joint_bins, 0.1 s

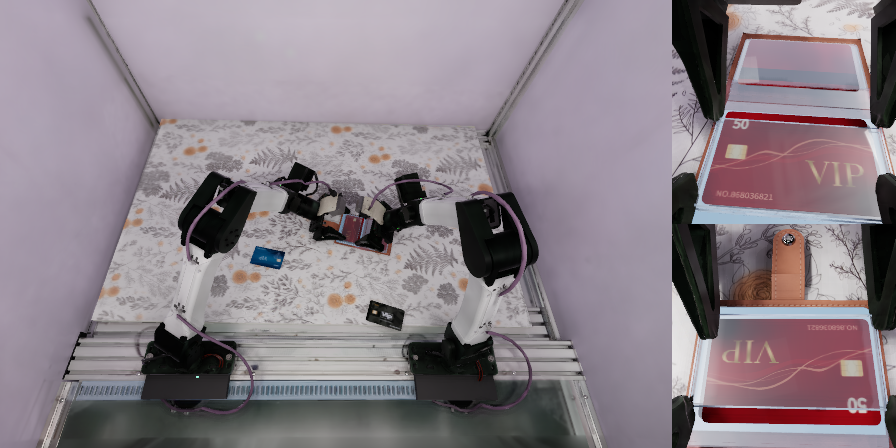R joints 15 111 56 -12 -39 -55, 345 -106 23, 14 68 -72, 98 -22 -1, 92. L joints -29 134 82 -6 57 53, 360 -53 20, -15 -87 -46, -99 16 1, 87. Camera -110 4 850, 49 -4 -87, 0 -100 4

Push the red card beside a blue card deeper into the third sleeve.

128 128 128 127 127 128 255 128 128 128 128 128 128 238
